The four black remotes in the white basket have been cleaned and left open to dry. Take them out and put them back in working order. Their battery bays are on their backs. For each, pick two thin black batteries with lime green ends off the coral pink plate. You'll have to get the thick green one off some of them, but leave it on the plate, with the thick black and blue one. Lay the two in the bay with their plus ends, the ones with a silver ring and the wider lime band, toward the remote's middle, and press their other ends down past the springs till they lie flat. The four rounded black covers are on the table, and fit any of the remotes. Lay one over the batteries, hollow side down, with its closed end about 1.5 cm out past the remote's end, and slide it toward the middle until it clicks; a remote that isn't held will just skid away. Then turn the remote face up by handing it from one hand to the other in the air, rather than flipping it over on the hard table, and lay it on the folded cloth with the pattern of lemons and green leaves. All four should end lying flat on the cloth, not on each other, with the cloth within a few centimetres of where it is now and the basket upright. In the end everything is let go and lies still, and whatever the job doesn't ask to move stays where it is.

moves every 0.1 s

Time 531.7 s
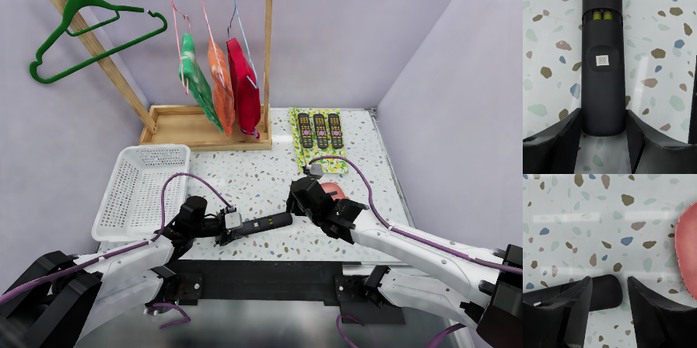C562 R524659309482574565598521504036 L480672288585550515519497402046

R489486488517467511500 L507492477503524494490
R488486488517467511500 L507493482503520494490
R490486489518468511500 L507493486502517494490
R491486489518468511500 L506494491502512494490
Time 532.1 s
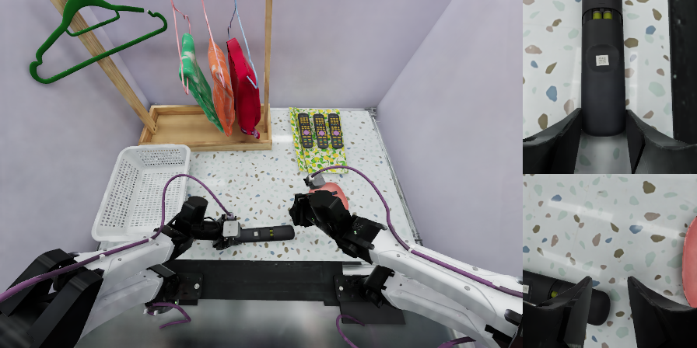C562 R526660302462567564592523531036 L480673283587549503504498400046

R491486487518468511500 L506495495501509495490
R491486487519467511500 L506496497501507495490
R491487485519466511500 L506496498501506495490
R492488484519466511500 L505497498501504495490
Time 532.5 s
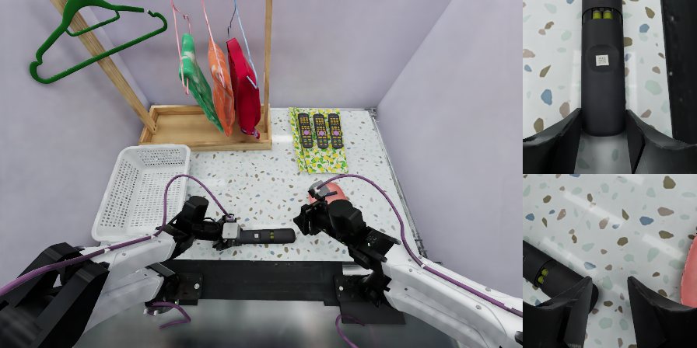C562 R528663297444559558581523554036 L480674282588548499500498400046

R491487483520465511500 L505497499500504496490
R491487482520465512500 L504498499500503496490
R491488480521464512500 L504498498500503497490
R492489479521464512500 L503498498500503497490
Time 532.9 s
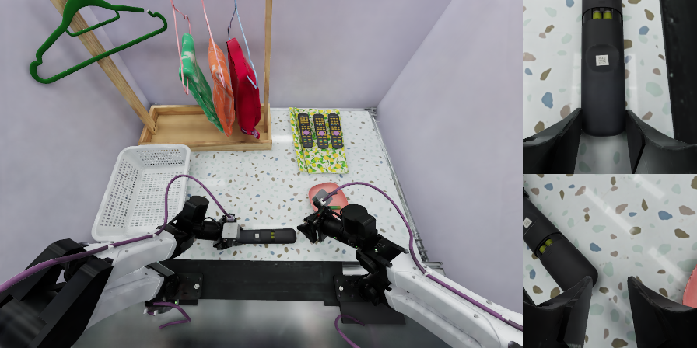C562 R530665292429552548565522573036 L481674282588547499499499400046

R492490478522463512500 L502498498499502498490
R492491479522463512500 L502498498499502498490
R493493478522463512500 L502498498499502498490
R491490483520470510500 L502498498499502498490
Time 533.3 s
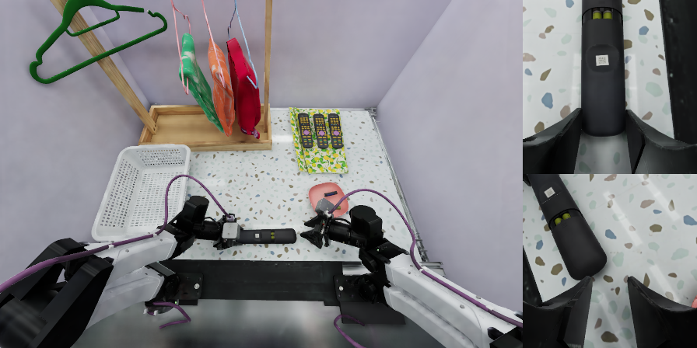C562 R531668287416544533543517588036 L481674282589546499499499400046

R492491484519472510500 L502498498
R492491486519473511500 L502498498
R494493488518475511500 L502498498
R494492490516480510500 L501499499
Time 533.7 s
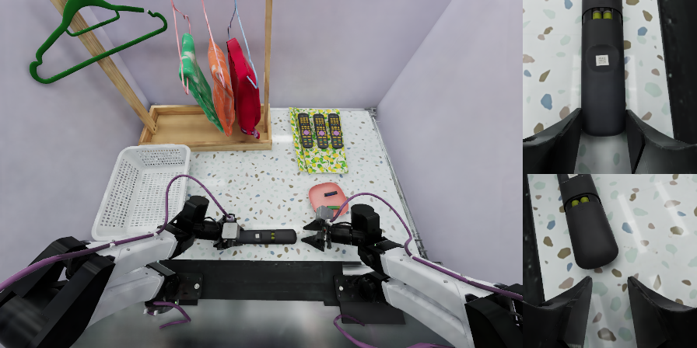C562 R531671284410540519526513596036 L481674282589546498498499400046

R493490492516481510500 L501499499
R493488496517482510500 L501499499
R495493495515482510500
R494492497514482510500
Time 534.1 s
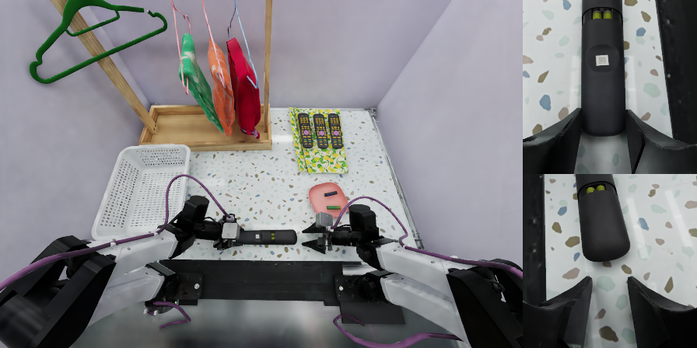C562 R531673281408537511514507599036 L481673282589545497498498400046

R494489500514483510500
R494489500512487509500
R495489498509491508500
R495488498507493507500
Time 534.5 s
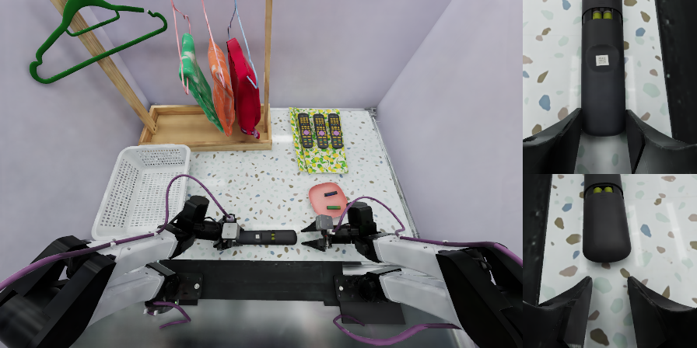C562 R531674282406535505506501600036 L481673282589545497498498400046

R496488498505495507500
R496488498504495507500
R495488498504495507500
R495488499504496507500
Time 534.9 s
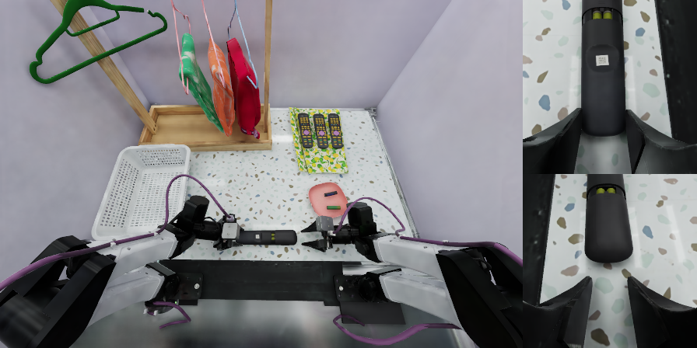C562 R530673281406533504504499600036 L481673282589545497498498400046

R496489500503496506500
R497491501503497505500
R498493502503498503500
R498495502
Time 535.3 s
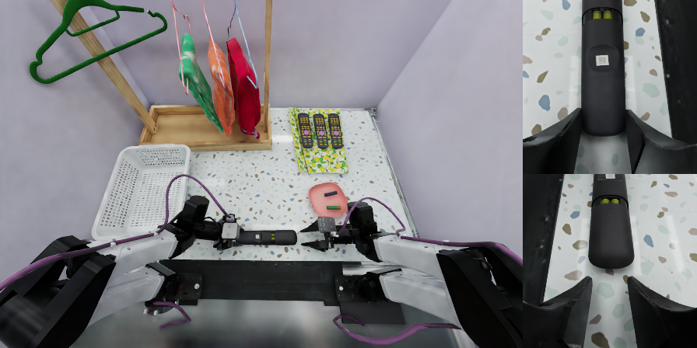C562 R530671281404529502501497600036 L481673282589545497498498400046

R499497502
R499499502
hold
hold
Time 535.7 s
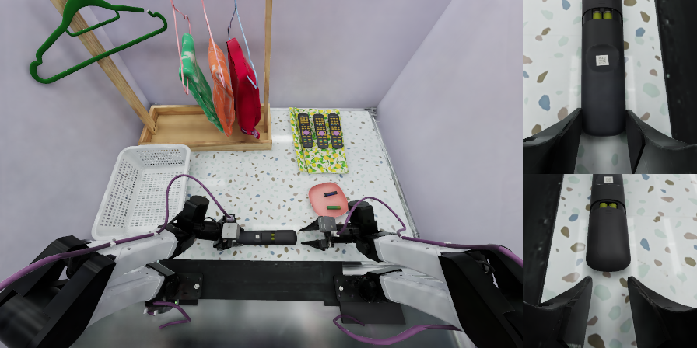C562 R529670282404528502501496600036 L481673282589545497498498400046

R500502499
R501502500
R501502500
R501502500
R500502499
R500502499
R501502500
R497503499497500499500
R493503498495498499500
R490502498496498499500
R489500501
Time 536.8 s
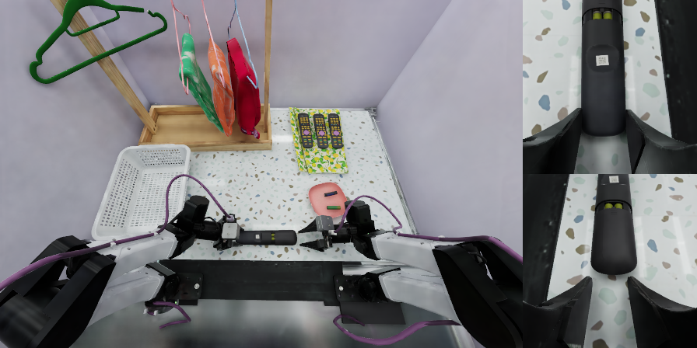C562 R528671280404529499499501600036 L481673282589545497498498400046

R490499503
R491500504
R491501503
R492501501
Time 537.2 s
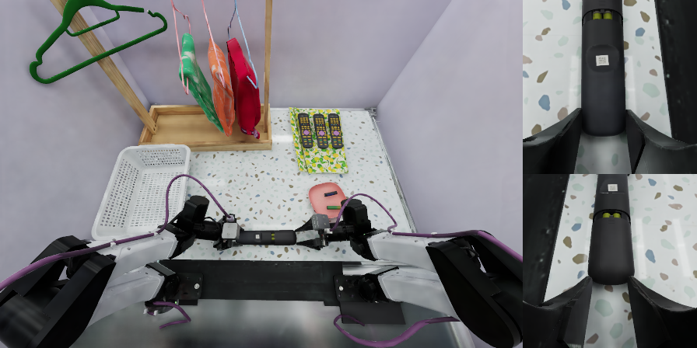C562 R525670281404528498498500600036 L481673282589545497498498400046

R494501500
R498502499
R500504498499503498500
R501505497499502498500
